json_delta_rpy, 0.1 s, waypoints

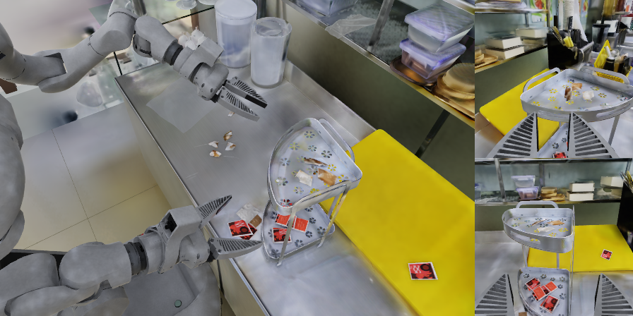R 330 -258 318, 92 0 -38, -2 -100 -3, 119. L 520 -42 390, 49 -78 -39, -85 -53 -2, 44. Camera 126 -553 983, 34 53 -78, 84 -54 0

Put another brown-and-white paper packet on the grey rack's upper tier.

{"left": {"position": {"x": -10.2, "y": 34.9, "z": -59.2}, "rotation": {"roll": 1.9, "pitch": 2.4, "yaw": 13.0}, "grip": 0.38}}
